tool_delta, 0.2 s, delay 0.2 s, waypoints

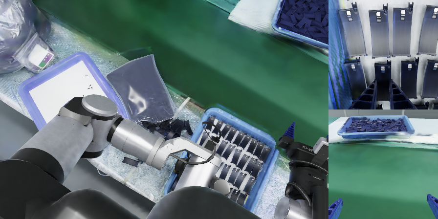R 440 784 214, 37 27 89, 92 -1 -38, 103. L 93 887 97, 9 98 15, 84 0 -54, 17. Camera 898, 0 94 34, 100 0 0

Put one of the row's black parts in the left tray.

L506500466500500500493
